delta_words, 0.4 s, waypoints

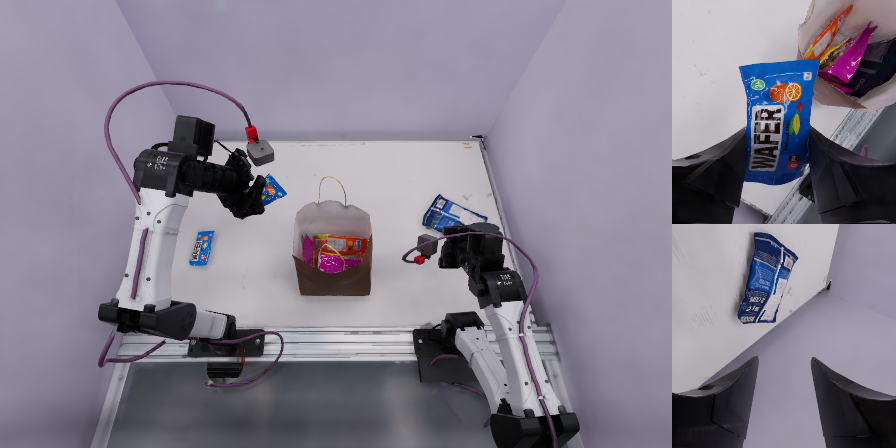R 344 769 394, 0 65 76, 0 -76 65, 55. L -182 627 417, 56 74 37, 57 -2 -82, 57. Camera 969, 0 87 49, 100 -1 0

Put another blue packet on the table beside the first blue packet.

R right 0 tipaway 0 open 1 L left 82 down 142 away 14 tipnear 5 ccw 18 tipleft 4 close 5
